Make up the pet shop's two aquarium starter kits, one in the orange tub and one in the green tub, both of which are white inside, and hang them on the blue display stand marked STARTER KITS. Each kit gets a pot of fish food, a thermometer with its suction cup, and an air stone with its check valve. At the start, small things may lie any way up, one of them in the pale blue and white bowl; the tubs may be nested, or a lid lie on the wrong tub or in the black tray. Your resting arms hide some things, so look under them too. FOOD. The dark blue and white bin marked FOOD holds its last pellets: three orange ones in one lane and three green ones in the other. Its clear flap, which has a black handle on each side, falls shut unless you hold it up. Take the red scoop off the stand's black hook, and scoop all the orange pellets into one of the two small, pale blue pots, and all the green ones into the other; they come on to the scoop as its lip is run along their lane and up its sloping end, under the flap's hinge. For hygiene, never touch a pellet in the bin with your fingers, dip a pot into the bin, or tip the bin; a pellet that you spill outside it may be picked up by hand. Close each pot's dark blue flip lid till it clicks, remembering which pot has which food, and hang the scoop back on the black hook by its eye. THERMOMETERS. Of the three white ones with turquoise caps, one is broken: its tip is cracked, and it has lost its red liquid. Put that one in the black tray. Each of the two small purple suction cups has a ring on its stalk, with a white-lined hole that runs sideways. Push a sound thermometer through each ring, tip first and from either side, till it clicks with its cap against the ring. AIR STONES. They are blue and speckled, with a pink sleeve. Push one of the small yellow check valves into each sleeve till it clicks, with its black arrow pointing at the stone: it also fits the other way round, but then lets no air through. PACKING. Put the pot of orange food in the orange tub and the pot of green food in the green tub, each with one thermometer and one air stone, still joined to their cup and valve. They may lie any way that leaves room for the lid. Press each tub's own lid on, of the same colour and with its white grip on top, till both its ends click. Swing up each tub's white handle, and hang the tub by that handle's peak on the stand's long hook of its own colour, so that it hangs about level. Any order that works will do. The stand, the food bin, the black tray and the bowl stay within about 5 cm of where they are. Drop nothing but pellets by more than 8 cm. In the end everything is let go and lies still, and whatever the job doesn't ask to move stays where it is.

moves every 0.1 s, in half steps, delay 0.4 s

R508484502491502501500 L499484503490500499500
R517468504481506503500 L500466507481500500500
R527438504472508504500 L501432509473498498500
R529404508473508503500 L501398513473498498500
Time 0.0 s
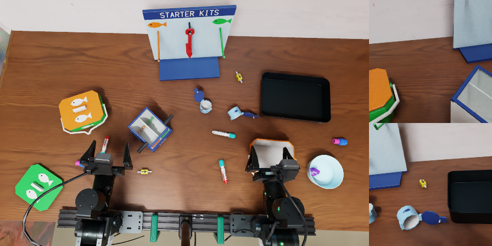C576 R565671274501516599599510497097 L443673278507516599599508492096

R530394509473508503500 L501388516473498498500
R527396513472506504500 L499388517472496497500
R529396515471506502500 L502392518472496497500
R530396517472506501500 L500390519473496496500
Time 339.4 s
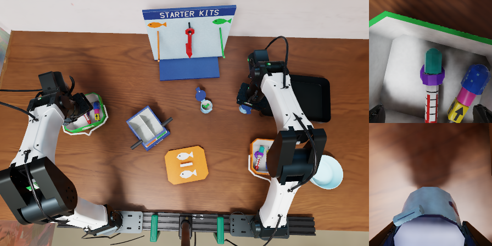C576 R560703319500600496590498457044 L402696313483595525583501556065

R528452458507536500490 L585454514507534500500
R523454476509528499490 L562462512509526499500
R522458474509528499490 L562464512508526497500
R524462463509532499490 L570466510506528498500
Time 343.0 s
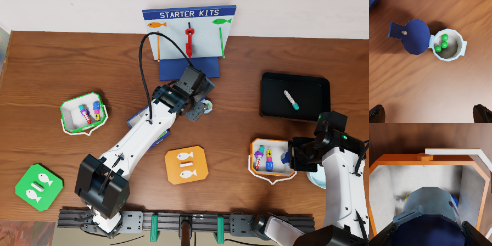C576 R591691268499600499489499401044 L509684315526592528570501429065

L529512505501510497500
L522510505498506497500
L520510506498506497500
L520510506
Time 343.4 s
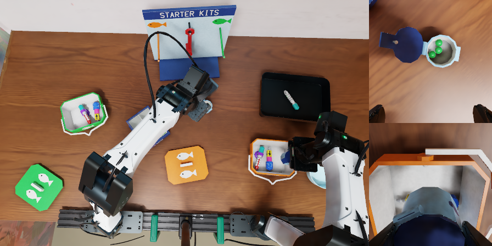C576 R591691268499600499489499401044 L512685316528592527568501426065

L518512503
L513512501
L510506501
L508500502
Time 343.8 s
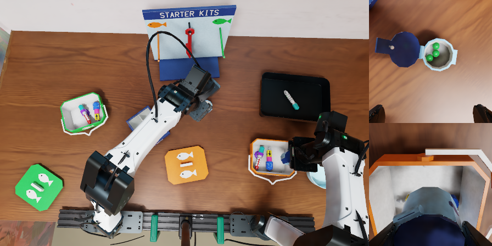C576 R591691268499600499489499401044 L513685316528592527566501425065

L504498502
hold
hold
hold
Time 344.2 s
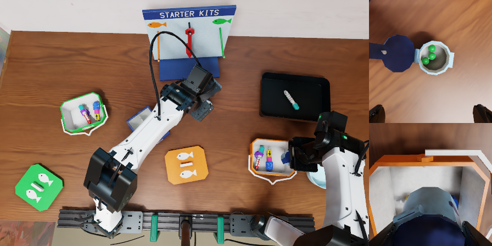C576 R591691268499600499489499401044 L514687316529592525565500424065

R501516502
R502532506
R499544503
R499552498
R497556495493500504490
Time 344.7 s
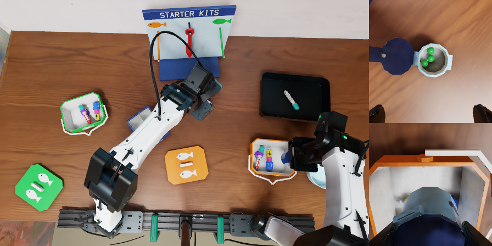C576 R591692268500600499489499401044 L515687316530592525565500424065

R496554493493498504490
R496538493493498504490
R496534493495498503490
R497532495
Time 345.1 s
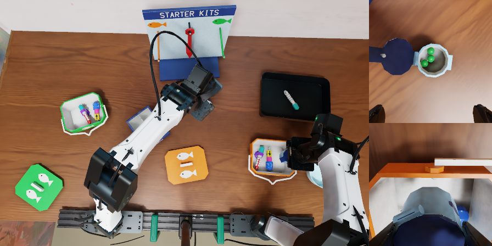C576 R592696270501600502489502401044 L515687316530592525565500424065

R496534493495498503490
R496530493493498504490
R495528496493498504490
R495528496495498503490
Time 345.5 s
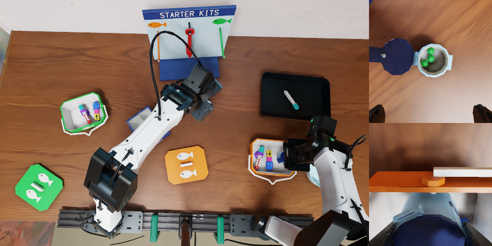C576 R592703269501600502489502401044 L515687316530592525564500424065

R495528496495498503490
R494526494495500503490
R495520496495500503490
R494516494495498503490
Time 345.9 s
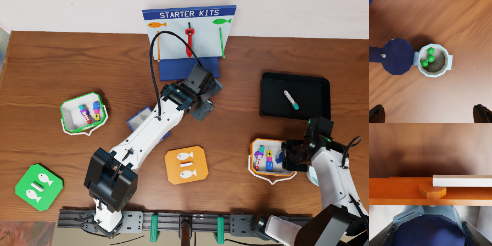C576 R592706269501600501489501401044 L515687316530592525564500424065

R495512496495498503490
R495512496495498503490
R495510496
R495510496
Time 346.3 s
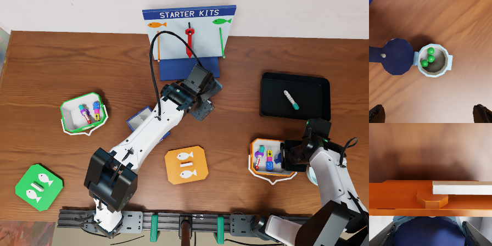C576 R592709269500600501489501401044 L515687316530592525564500424065

R496508498
R497504499
hold
hold
hold
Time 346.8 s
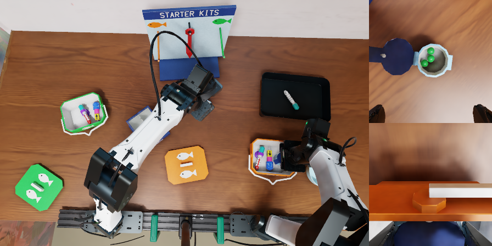C576 R591709269500600500489500401044 L515687316530592525564500424065

R498500501500500500514
R498500501500500500510
R500500500501502502509
hold
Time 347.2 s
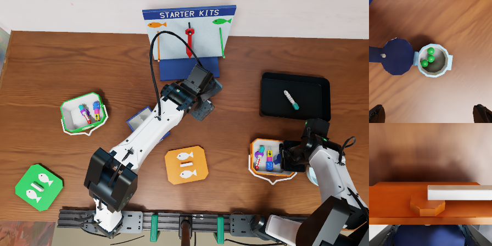C576 R591710268499600499489499401044 L515687316530592525564500424065

hold
hold
R498478501
R498454501
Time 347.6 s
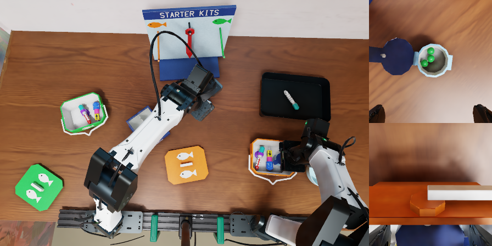C576 R591710268499600499489499401054 L515687316530592525564500424065

R502428506504498500500
R509406521511494495500
R504416517513482494500
R498434508514470496500
R491454497509458496500
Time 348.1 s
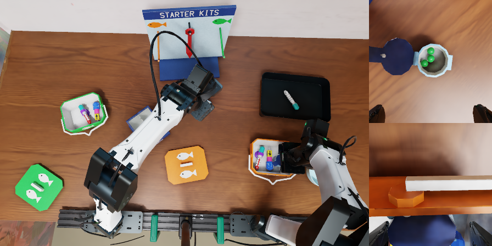C576 R590709266497600495490495401054 L515687316530592525564500424065

R488460493509450496500
R483466492508444497476
R477470491508440497476
R472476490506440498489
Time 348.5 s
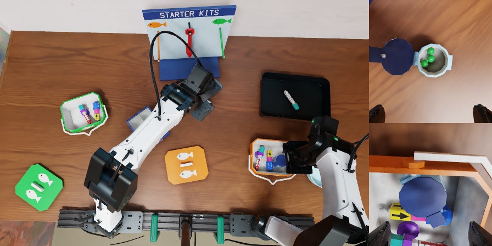C576 R590698265498600496497496400054 L515687316530592525564500424065

R470482486504440500500
R466486484502440499500
R464486485502440499500
R463486486502440499500
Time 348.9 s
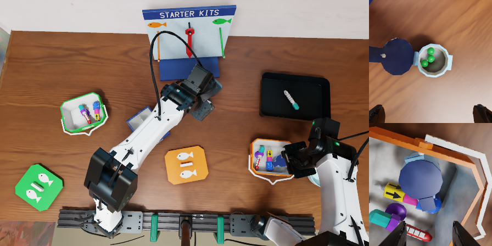C576 R587694264499600499523499403031 L515687316530592525564500424065

R463488486503440501500
R461488487503442501500
R461488487502442499500
R457490489502442499500
